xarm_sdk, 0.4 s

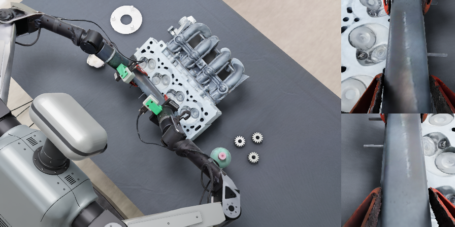R 422 -18 125, 40 65 -65, 89 -11 43, 50. L 438 108 124, 21 -75 -63, -90 10 -43, 50. Camera 153 -307 1424, 20 18 -96, 69 -73 1
right.set_servo_cartesian([422.4, -18.2, 125.0, 146.4, -38.4, 105.4])
right.set_gripper_position(445)
left.set_servo_cartesian([438.4, 107.6, 124.4, -145.7, -40.8, -120.4])
left.set_gripper_position(446)

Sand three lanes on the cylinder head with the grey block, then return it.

right.set_servo_cartesian([418.0, -46.8, 123.3, 147.1, -38.5, 104.9])
right.set_gripper_position(75)
left.set_servo_cartesian([434.6, 82.2, 117.9, -146.5, -40.1, -120.4])
left.set_gripper_position(67)
